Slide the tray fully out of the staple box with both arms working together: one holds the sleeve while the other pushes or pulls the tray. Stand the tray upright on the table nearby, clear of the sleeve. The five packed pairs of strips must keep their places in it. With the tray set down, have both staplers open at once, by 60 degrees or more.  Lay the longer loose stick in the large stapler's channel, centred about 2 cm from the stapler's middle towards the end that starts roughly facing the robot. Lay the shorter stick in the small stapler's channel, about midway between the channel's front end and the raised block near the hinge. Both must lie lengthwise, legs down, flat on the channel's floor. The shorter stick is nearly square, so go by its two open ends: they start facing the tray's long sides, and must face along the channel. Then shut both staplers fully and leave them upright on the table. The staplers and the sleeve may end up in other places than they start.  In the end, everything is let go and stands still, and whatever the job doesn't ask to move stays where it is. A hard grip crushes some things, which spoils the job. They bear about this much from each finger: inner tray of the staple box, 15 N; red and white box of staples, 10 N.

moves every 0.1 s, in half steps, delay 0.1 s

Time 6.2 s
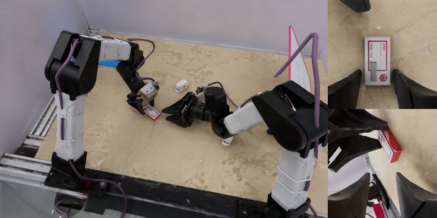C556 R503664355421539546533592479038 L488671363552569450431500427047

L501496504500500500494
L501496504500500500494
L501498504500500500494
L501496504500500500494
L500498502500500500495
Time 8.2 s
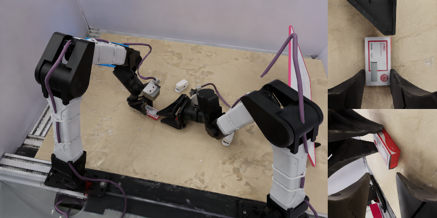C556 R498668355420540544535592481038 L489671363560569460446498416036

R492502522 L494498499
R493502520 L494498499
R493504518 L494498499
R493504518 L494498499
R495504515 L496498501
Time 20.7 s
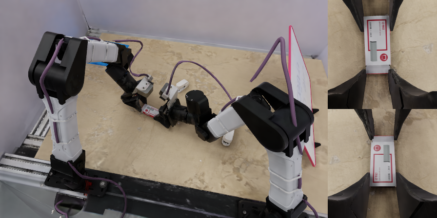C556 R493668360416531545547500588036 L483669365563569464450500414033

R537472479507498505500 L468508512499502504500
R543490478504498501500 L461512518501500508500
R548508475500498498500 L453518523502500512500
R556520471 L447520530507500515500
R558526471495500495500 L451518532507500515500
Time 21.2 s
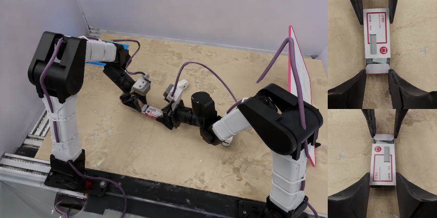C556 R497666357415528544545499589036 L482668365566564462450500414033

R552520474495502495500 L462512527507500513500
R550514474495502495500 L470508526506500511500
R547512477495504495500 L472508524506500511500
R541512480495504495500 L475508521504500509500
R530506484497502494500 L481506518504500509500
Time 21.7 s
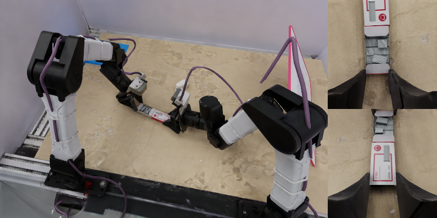C556 R502669354415530543545501589036 L479670367565567463450501413033

R524502487 L484506513502500510500
R522502490 L484508511502500510500
R522504490 L485506509500500508500
R522504490 L489506504
R522504490 L492502500
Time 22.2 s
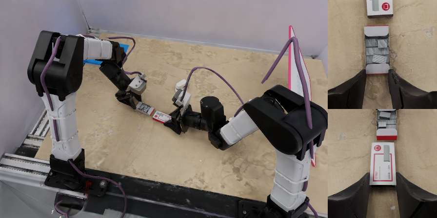C556 R503669354415530543545501589036 L477670369563569464450501414033

R519504492 L495500497
R511504496 L497500496
R506504497
R502504498
R502504498
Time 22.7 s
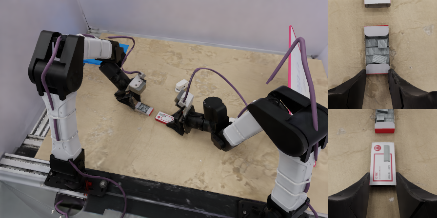C556 R506669353416532544546500589036 L477671369562570464450499414033

hold
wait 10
R500494500500500502514 L503488506506500497514
R500484500502502502505 L505476513509500496505
R498478502503500504513 L505468515511500496515
R497470505505500503505 L505458517511500496507
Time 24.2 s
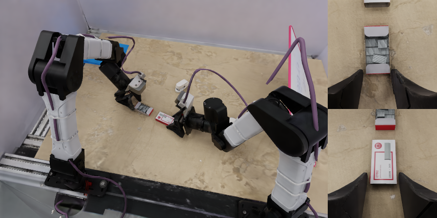C556 R506670352416533543546501589045 L476670369562570463450499414042

R497462507503502504517 L505452513509498496521
R498462502500502500512 L503446507507498497513
R511456494495506495509 L508430509507492495509
R520454486490508492500 L515416514507486493500
R546450465485516485500 L530402519506472487500
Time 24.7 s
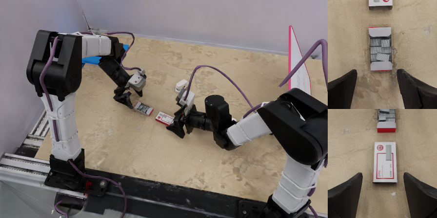C556 R507665351416534543546502589061 L477666370562570465450501414061

R569454444478522478500 L543392521500458480500
R591444430474528472500 L565380535502444467500
R596430427476532472500 L581374552506434458500
R605430419474536470500 L590384558510432453500
R613442410472538469500 L595396560510436453500
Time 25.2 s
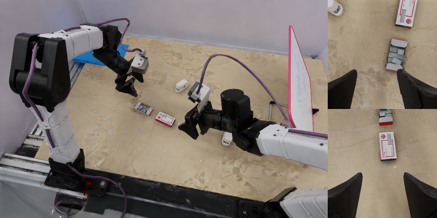C556 R519647341424543549555502583061 L482650376574566485475507404061

R615446409470540469500 L595416560512440453500
R612436416474542472500 L591428562512442453500
R611410432484548481500 L584438559514442453500
R613394440489552486500 L581436564516442454500
R617380450497558493500 L578450567515440459500
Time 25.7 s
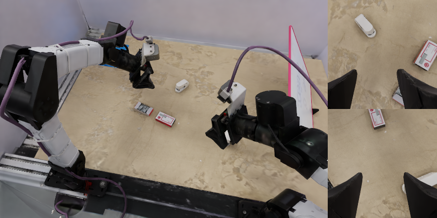C556 R539630326442554561573500569061 L494644382584553513510508401061

R618368457501562496500 L574462570513438459500
R620362467506564499500 L571462566515436461495
R622364477506568501500 L567464565515436461495
R613366485511566504500 L564464561517438460495
R603364487514560508500 L560462560517442460500
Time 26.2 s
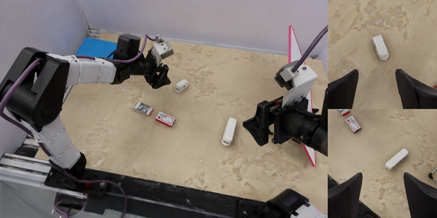C556 R558602318464549580591498542061 L506646389581542540542506409057

R577396496511546506500 L553472553519448460500
R558426505507538505500 L547482546519452462500
R530468511502524500500 L537506534518462466500
R514484512500514500500 L529522523517470470500
R510484512502510500500 L519526515514480477500
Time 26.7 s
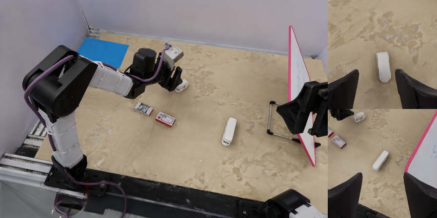C556 R570587315481543588598499521061 L515653393573534560563503422056

R506480511504508501500 L511522506511486482500
R504478511504506501500 L511492506511492484500
R504478511505506503500 L512466508515494481500
R502478512505506503500 L514454508515496481500
R504484509504506501500 L514454508515496481500
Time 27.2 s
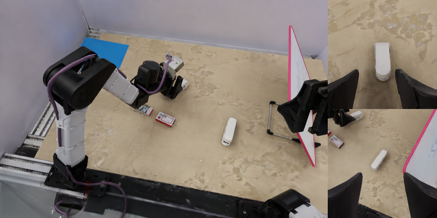C556 R570587316483544588598499519061 L515663393569534563567501426056

R503488506 L511460506513496483500
R501492504 L511462504513496483500
R498494502 L511464504512498486500
R496496501 L509466504510498488500
R496496501 L508468509510500490500
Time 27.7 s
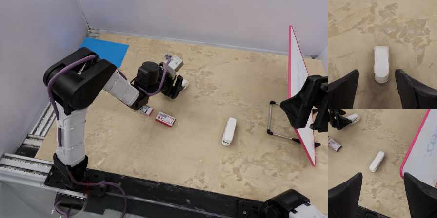C556 R572586317487543589599499515061 L516662393570530565568500427056

R496496501 L503474507509500492500
R498496502 L503482506505500495500
L500490502
L500496502
L500498500
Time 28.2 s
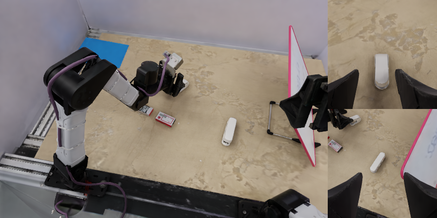C556 R571585317486542590599499516061 L517658394571525566568500427056

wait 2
L500494502502498500500
L503490504504498497500
L507490503506496497500
L511490502509496494500
L514502499509498494500
L514518497507498495500
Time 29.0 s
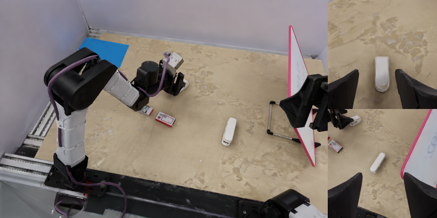C556 R571585317486542590599499516061 L517657395570522568569501428056

L508544499
L501560496496498501500
L499558496
L499548496494500503500
L500530498
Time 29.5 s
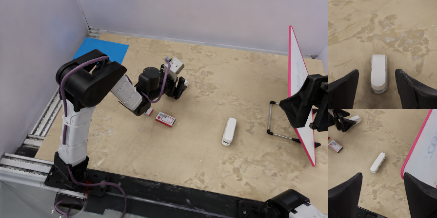C556 R571585317486542590599499516061 L518662394570521568569501428056

L500522498
L500516498
L500516498
L500516498
L500516498
L500512498
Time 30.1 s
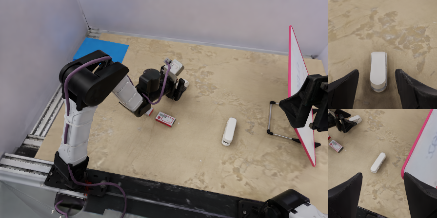C556 R571585317485542589599500516061 L518664394570521568569501428056

L500506500
hold
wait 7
L500500500502500500494
L500500500500500500494
L500500500500500500488
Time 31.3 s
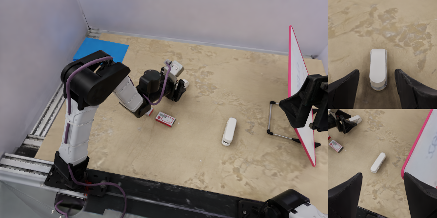C556 R571585317485542589599500516061 L518666394570522568569501428053

L500500500500500500490
L500498500500500500492
hold
hold
hold
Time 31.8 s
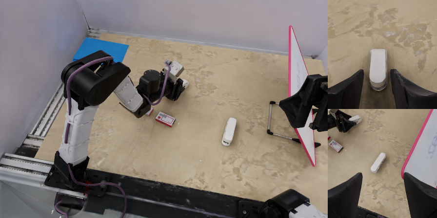C556 R571585317485542589599500516061 L518666394570522568569501428041

hold
L500498500500500500494
L500500500500500500494
L500500500500500500488
L500500500500500500492
L500498500500500500494
hold
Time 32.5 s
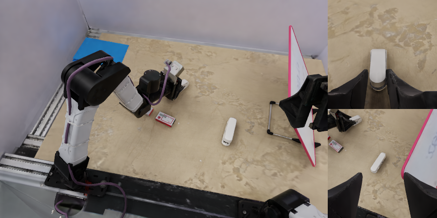C556 R571585317485542589599500516061 L518666394570522568569501428028

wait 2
L503494504502500500494
L507490507502500498494
L510466510505500495488
L513442516509500492490
L510456510502500500494
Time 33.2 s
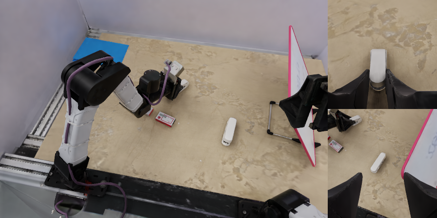C556 R571585317485542589599500516061 L518666394570522568569501428022

L505470507493500507494
L500478500480500522494
L495484493469500532504
L490478490461500542500
L487474484456500549500
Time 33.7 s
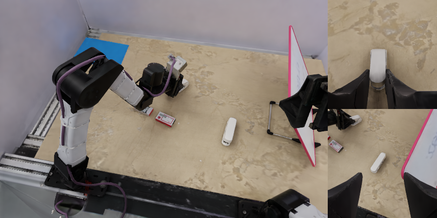C556 R571585317485542589599500516061 L519664394567535565570500428022

L486494482449500554500
L484516479446502559500
L482520479448502557500
L480524479451502556500
L479532477455504551500
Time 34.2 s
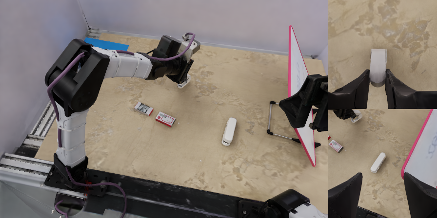C556 R571585317485542589599500516061 L522656398556562554570499429022

L481528477458504549500
L486520482467504539500
L492512489474504533500
L497510493482504524500
L502506500491504516500
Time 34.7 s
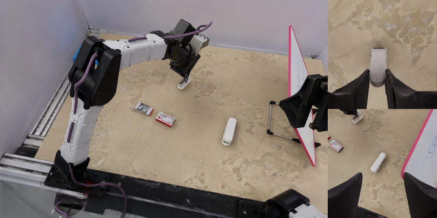C556 R571585317485542589599500516061 L524657399543580542571499429022

L492522491492504514500
L485532483492504512500
L485528485492504512500
L487526486494504509500
L489524486494504509500
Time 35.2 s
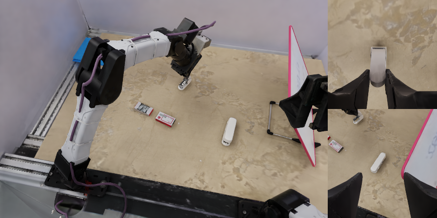C556 R571585317485542589599500516061 L524658399540583539571500429022

L490522488496504509500
L490522488496504509500
L490522488494504509500
L490522488496504509500
L492520489495504507500
L495510493
L497502496
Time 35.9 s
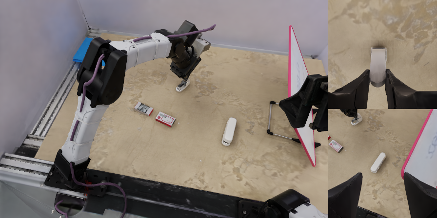C556 R571585317485542589599500516061 L522661398537585537569501428022

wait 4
L500496502
L500496502
L500496502
L500496502
L501494504
L503494504
L503494504
L503494504
L503494504
L503494504
L503494504
L503494504502500498514
